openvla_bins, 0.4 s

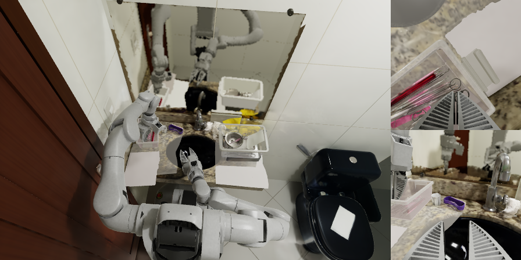R -55 124 1365, -28 -53 80, 96 -23 18, 41. L -319 62 1457, -27 66 70, -51 53 -68, 3. Camera 1303, 2 -56 -83

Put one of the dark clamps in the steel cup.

128 128 128 128 128 128 86 128 127 127 128 128 128 0
